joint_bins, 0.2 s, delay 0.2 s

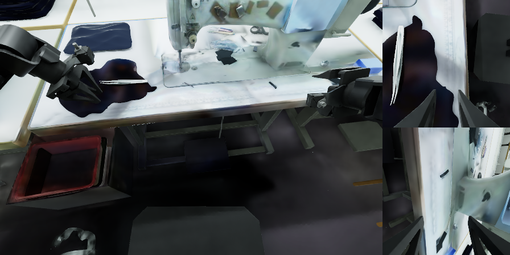R joints -14 58 16 -117 9 48 29, 535 -304 83, 76 20 -62, 61 11 79, 59. L joints 40 -52 -37 82 74 -68 -75, 524 283 65, 6 -49 -87, -99 -12 0, 30. Torso joints 120. Base. Camera 220 27 420, 50 0 -87, 0 -100 0

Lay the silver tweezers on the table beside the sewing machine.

128 128 128 128 128 128 128 151 128 128 128 128 128 128 128 75 128 136 128 127
